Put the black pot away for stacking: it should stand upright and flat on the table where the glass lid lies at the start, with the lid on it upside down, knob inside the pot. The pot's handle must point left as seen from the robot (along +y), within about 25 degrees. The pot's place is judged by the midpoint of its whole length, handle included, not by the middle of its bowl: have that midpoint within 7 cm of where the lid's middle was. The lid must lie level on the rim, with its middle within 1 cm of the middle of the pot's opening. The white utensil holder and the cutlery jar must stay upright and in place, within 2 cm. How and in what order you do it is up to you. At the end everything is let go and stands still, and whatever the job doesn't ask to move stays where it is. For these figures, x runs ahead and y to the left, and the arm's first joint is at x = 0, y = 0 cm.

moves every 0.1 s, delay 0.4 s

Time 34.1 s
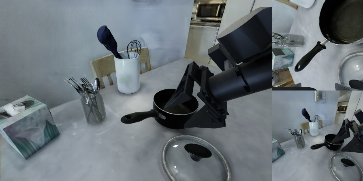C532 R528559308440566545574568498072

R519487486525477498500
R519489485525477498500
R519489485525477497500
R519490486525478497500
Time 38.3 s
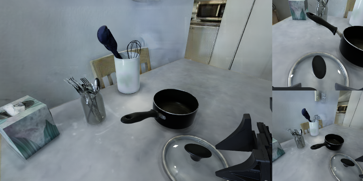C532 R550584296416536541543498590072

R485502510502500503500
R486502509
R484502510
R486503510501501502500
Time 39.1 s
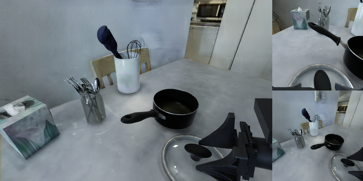C532 R540580299412524541542498591072

R494506509
R496508508500501499492
R496508508499501499492
R496508508499502499483
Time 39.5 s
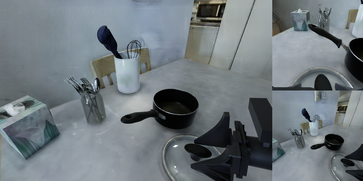C532 R538580300412522541542498591072

R497506507500502499483
R499504504500501499492
R500502501500501499483
R500502501500500499483
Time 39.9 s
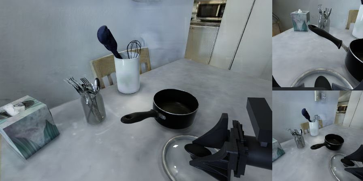C532 R537581301412523541542498591059

R500501501500500499483
R500501500499500499483
R501501500499500499492
R501501500499500499492
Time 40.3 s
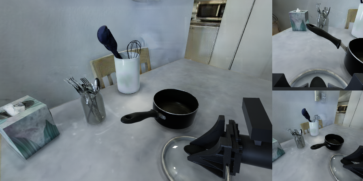C532 R537582302412523542543498590037

R501501500500500499492
hold
hold
R501502500
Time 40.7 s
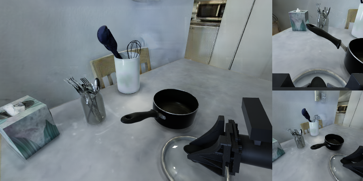C532 R537582302412523542543498590033

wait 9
R502487502499502499490
R503473503499503499490
R506456507498506498490
R507439512499510499490
R507425523499516500490
R501431522501514506490
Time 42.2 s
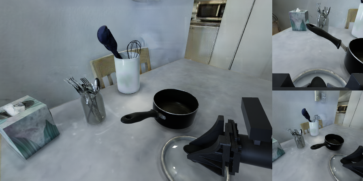C532 R537581302413526542543498590033

R503427527500517507490
R510434532499520505490
R516435537497523503490
R516435539498523505490
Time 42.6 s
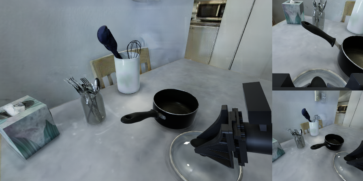C532 R541574304419537546548495588033

R515437536499522506490
R510448525501516508490
R505458514502511509490
R500464506503507510490
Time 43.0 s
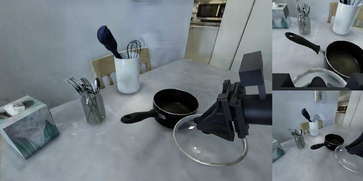C532 R544563312430543557561494579033

R495463503503505512490
R492459504504504514490
R490457505505504515490
R490458505505503514490
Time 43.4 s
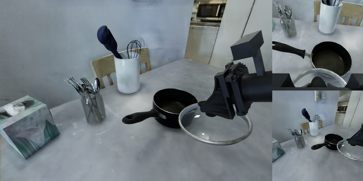C532 R549559319441549564570491571033

R490464505505502512490
R490475505504501510490
R492488503503500506490
R495498501
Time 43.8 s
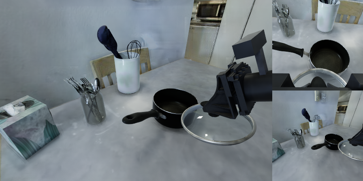C532 R550555319442547566573494568033

R498503500
R499504500
R499505499
R500506499
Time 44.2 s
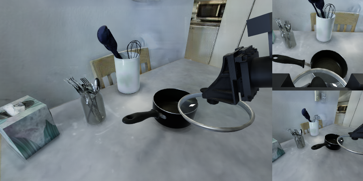C532 R548548320439539569574497567033

R500506499
R500506499
R500507499
R500506499
